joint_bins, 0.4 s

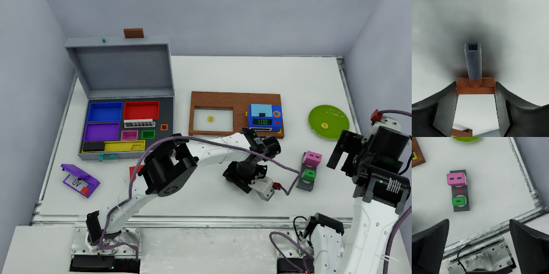R joints -23 39 57 -63 0 1, 165 -375 253, 64 -28 -71, -40 -92 0, 79. L joints -63 140 113 -64 3 66, 224 -90 18, -6 -2 -100, -77 64 3, 46. Camera -166 6 976, 49 0 -87, 1 -100 0

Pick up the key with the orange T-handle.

128 128 128 128 128 128 233 140 125 126 131 144 85 97
